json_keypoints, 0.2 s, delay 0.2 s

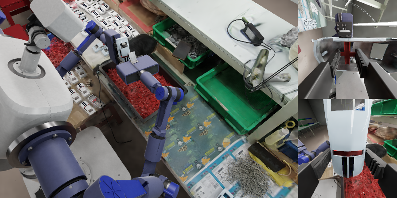R 404 58 350, 9 96 -26, 99 -12 -10, 51. L 406 74 350, -7 -94 33, 12 32 94, 24. Camera 111 -485 1023, 31 40 -86, 80 -61 1
{"right": {"points": [392.9, -57.6, 381.9, 368.9, 61.9, 353.8, 439.0, 53.3, 346.9]}, "left": {"points": [414.7, 186.8, 309.9, 408.5, 81.0, 370.3, 403.1, 66.8, 328.8]}}

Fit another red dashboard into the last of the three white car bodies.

{"right": {"points": [391.2, -56.4, 383.2, 372.0, 62.4, 354.9, 431.3, 55.5, 349.0]}, "left": {"points": [413.8, 185.7, 310.6, 408.8, 81.6, 376.5, 401.6, 63.7, 323.3]}}
